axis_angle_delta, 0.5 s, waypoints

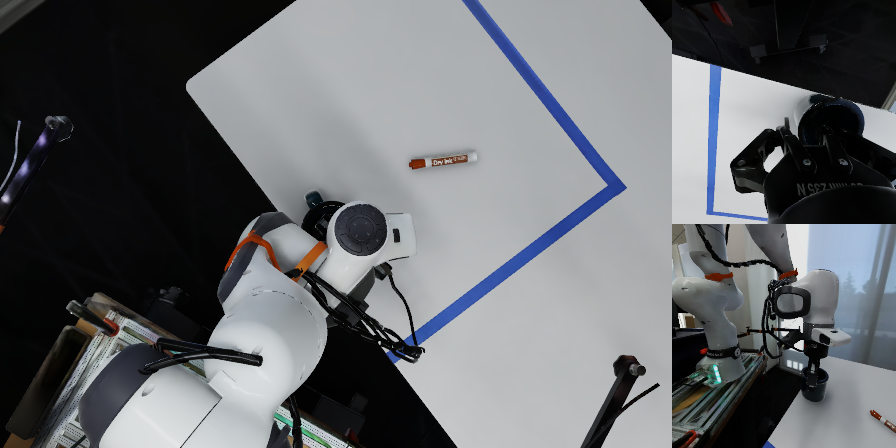R 369 -56 80, -2 0 -100, 16 99 0, 41. Camera 264 -68 1533, 9 4 -100, 49 -87 1

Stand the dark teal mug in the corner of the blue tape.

position: 0.2 0.0 -0.1; rotation: -0.01 -0.96 0.26 1.0
